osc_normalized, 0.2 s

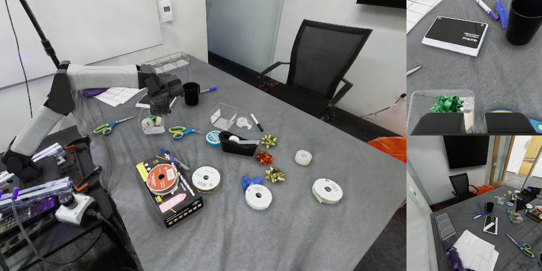R 506 -51 102, 29 64 -71, 84 -52 -12, 1. Camera 273 -728 608, 40 62 -67, 81 -58 -5

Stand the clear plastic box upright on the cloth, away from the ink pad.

[-0.053, -0.113, -0.062, 0.003, 0.001, 0.071, 1.00]
